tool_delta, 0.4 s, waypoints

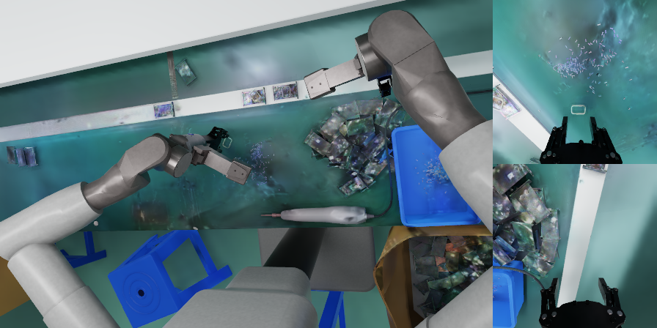R 31 799 110, 0 100 1, -29 -1 96, 70. L -361 853 -54, 2 100 0, -44 1 -90, 39. Camera 895, -32 94 -12, 95 32 0

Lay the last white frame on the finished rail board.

R486498500500500500501 L506499506500500500499
